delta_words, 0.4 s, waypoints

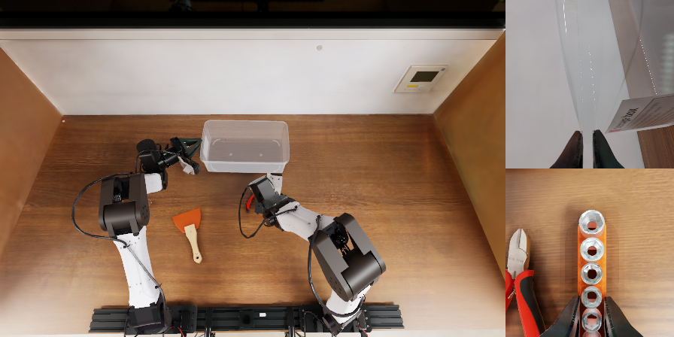R 65 877 345, 1 85 53, 100 3 -7, 17. L -191 798 534, 80 7 60, -7 100 -2, 8. Camera 896, 1 88 47, 100 -1 0

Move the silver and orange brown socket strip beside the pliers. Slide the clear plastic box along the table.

R right 5 down 2 away 6 tipaway 1 cw 2 tipright 2 close 17 L left 1 away 1 tipaway 0 close 4
